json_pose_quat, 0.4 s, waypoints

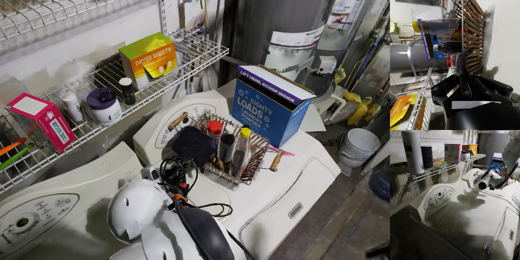R 557 -378 99, 16 -97 -17, -1 17 -99, 6. Camera 138 -9 908, 48 -45 -75, -68 -73 0
{"arm": {"position": [0.557, -0.378, 0.099], "rotation": [0.060, -0.056, 0.762, -0.642], "gripper": 0.006}}

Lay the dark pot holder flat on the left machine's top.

{"arm": {"position": [0.540, -0.307, 0.139], "rotation": [0.054, -0.058, 0.764, -0.640], "gripper": 0.000}}
